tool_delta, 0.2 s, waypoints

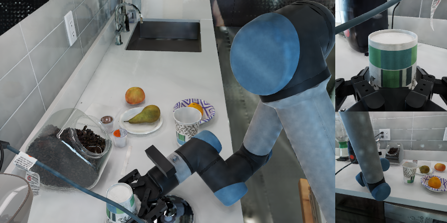R -115 620 447, -78 29 -55, -58 -1 82, 76. Camera 666, 0 58 81, 100 0 0

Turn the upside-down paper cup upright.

R511520487500499501499
